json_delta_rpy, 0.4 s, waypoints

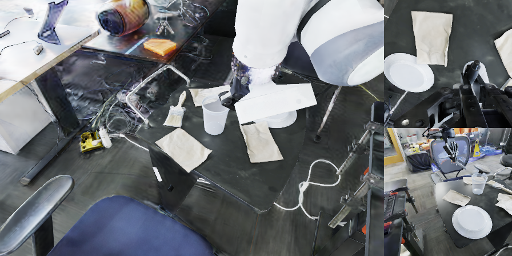R 529 114 211, 10 -37 -92, 77 61 -16, 12. Camera 427 585 599, 34 -63 -70, -88 -47 0

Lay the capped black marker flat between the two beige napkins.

{"arm": {"position": {"x": 6.0, "y": 29.8, "z": -137.0}, "rotation": {"roll": -10.4, "pitch": -16.6, "yaw": -8.0}, "grip": 0.00}}
